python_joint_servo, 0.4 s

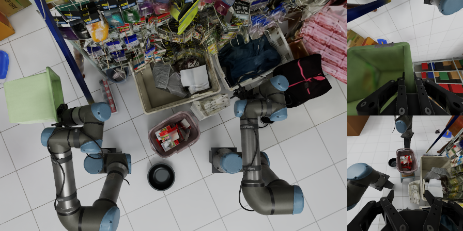R joints -88 -73 -108 -103 117 -115, 308 -386 704, -22 48 -85, 92 39 -2, 88. L joints -92 -60 -94 -127 146 75, 212 465 928, -10 82 -56, -99 -13 -1, 23. Camera 129 -59 2106, 9 0 -100, 0 -100 0
right.servo_j([-1.544, -1.271, -1.887, -1.794, 2.045, -2.001])
right.gripper.move(0.088)
left.servo_j([-1.601, -1.047, -1.647, -2.214, 2.551, 1.312])
left.gripper.move(0.023)

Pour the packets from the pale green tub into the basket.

left.servo_j([-1.220, -1.079, -1.540, -1.932, 2.485, 1.726])
left.gripper.move(0.000)
